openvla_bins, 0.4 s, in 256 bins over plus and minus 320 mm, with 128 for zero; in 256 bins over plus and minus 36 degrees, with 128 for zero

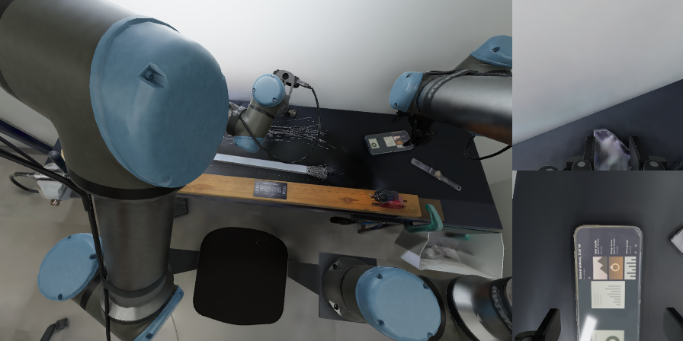R 480 -124 709, -1 37 93, 16 92 -37, 87. L 96 -227 802, 24 -13 96, 89 43 -16, 32. Camera 671, 1 -38 -93

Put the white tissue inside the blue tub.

128 128 128 128 128 128 255 128 125 121 127 128 128 1
